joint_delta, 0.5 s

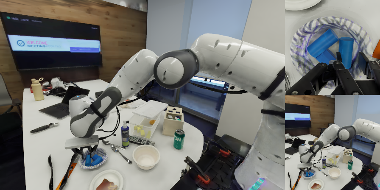R joints 27 71 6 -67 -9 138 58, 634 376 58, 1 0 -100, 41 91 0, 35. Camera 43 505 609, 71 -62 -34, -65 -76 3

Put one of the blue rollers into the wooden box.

R500506500509509493487501
